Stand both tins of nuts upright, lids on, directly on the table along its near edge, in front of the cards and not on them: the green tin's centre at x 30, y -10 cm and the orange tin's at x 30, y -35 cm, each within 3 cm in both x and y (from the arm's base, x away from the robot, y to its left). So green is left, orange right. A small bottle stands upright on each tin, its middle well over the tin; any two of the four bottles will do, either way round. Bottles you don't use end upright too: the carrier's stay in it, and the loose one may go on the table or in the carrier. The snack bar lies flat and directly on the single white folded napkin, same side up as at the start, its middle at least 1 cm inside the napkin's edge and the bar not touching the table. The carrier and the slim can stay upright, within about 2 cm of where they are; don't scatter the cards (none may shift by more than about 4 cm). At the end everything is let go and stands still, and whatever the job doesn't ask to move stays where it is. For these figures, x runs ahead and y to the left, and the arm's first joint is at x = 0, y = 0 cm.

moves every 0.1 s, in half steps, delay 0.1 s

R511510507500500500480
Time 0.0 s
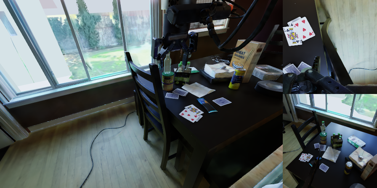C532 R523538347500600509404502474088e591444247

R524520514500500500480
R552544533500502500482
R576566550500500500493
R602588565498502500500
R617600574496502500500
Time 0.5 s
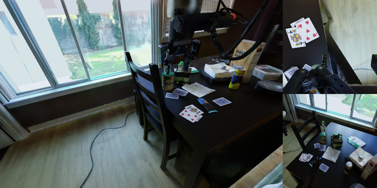C532 R530545350500600508403502476068e590443249

R623608577496502498500
R623610579496502498500
R621610579496504498500
R619610582496504498500
R621610581496502498500
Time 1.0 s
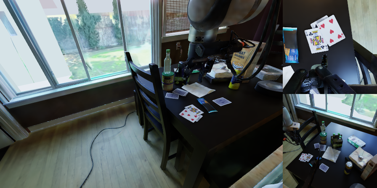C532 R552564363499600505402500481068e587442263

R622610583494502499500
R622610587494502499500
R621610592494502499500
R608610587
R595610580
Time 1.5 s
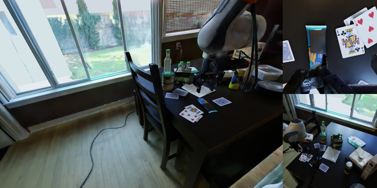C532 R575584376500600501401500485068e584444285

R565594563
R539578548
R518548532
R507522523
R502504520
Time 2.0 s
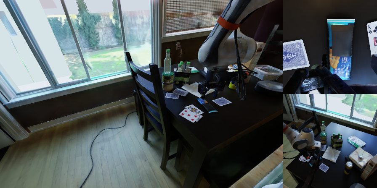C532 R586600383501600499401501485068e583451303

R502496516
R502494514
R501496510
R501498506
hold
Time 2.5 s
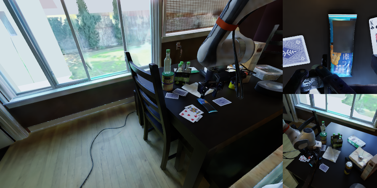C532 R586600385500600500401500484068e583451304

hold
hold
hold
R502518500
R504532502500496500500
R506554501
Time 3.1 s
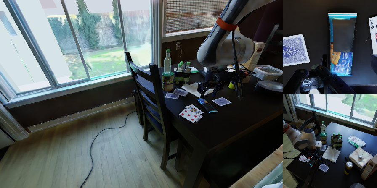C532 R586600385500600500401500484068e583452305

R506572503500494500500
R504570504
R503560506
R501548506
R501538508
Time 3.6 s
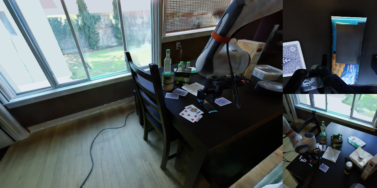C532 R587611385500600500402500481068e583457313

R501524506
R501512506
R500504504
R500500504
hold
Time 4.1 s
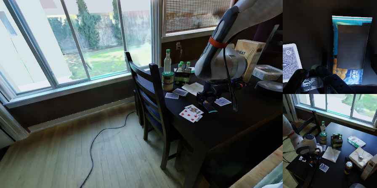C532 R587615385500600500402500481068e583459317

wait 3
R500500500500500500460
R500500500500500500460
R500500500500500500460
R500500500500500500460
R499496494498500500460
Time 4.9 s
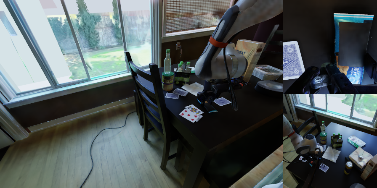C532 R587615386500600501402500481042e583459316

R497498492498500500461
R497498492498500500461
R497498492498500500461
R497498492
R495498492
R497498492
R497498492
R497486492
R495472492
R498444502
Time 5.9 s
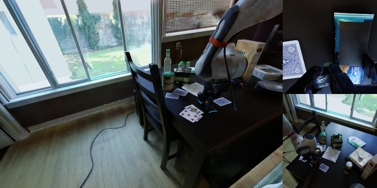C532 R587615386500600501402500481039e583459316

R500416514
R507410548
R514414577500502498490
R523436616500504496490
R530460644498504496490
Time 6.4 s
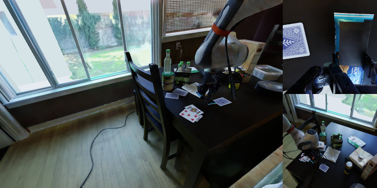C532 R587603393498600501402498481039e584456312

R534480663497506494490
R535496677495506494490
R536516667495506494490
R533530655495506494490
R527556620495504494490
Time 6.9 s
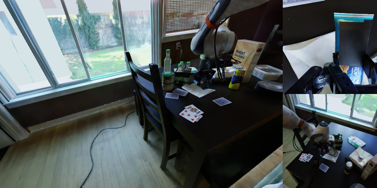C532 R590597419498600502402498483039e584464321

R522574590496504496490
R514574559498504496490
R510566537
R507548525
R507536523
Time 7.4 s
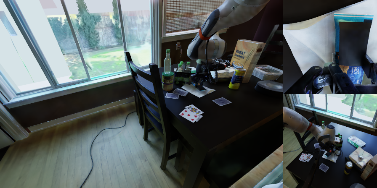C532 R593608430499600500401499483039e584476333

R506520521
R506512521
R506506521
R504502520
R504502518
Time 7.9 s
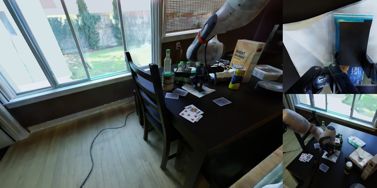C532 R593611431499600499401499483039e584479334

R506504517
R506504515
R505504512
R503504506
hold
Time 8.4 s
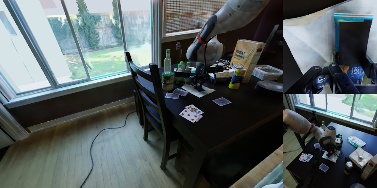C532 R593612433499600500401499484039e585480335

hold
hold
hold
hold
R502498498500500498519
R502496498500500498519
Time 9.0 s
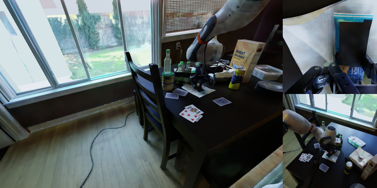C532 R593612433499600501401499485039e585480335

R502496498500500500519
R500494498500498500512
R500482498
R500468498
R498432496
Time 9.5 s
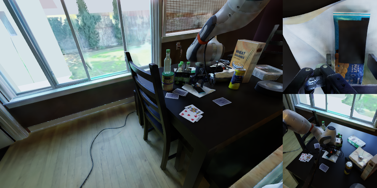C532 R593611434500600501401500485058e585480335

R495398492498496500500
R469368491500486502500
R445348490501476506500
R418346489503462508500
R402354486505450510500
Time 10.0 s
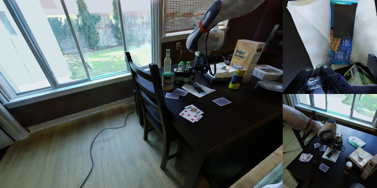C532 R589593438499600506402500479058e584473330

R398362485507444509500
R398370483507442507500
R400372483507440507500
R402372484507440509500
R402372488507440509500
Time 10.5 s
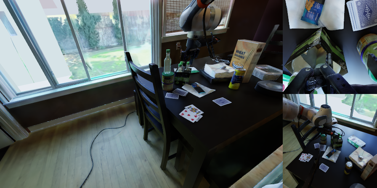C532 R569567442492599513414499450058e583463321

R401370495507440511500
R397372499507442511500
R398372501507446511500
R404388502503458510500
R410402502501468510500
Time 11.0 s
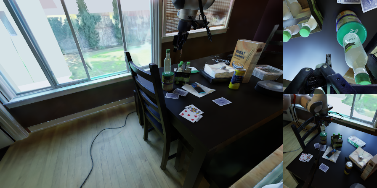C532 R551542444484597517434502425058e581459316

R428440502497478508500
R440472500495484507500
R458496499494488505500
R472508499494490505500
R481510496494492503500
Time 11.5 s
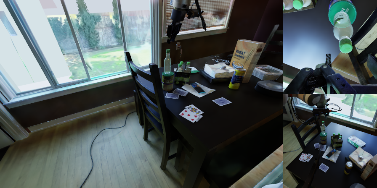C532 R540532445480596518440503420058e579459316

R485506496494492503500
R485502494494492503500
R485502494494492503500
R487502493496494502500
R492502497496496502500
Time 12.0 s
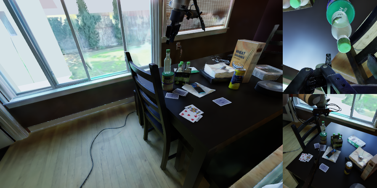C532 R539532445480597516442501419058e579460317

hold
hold
hold
hold
hold
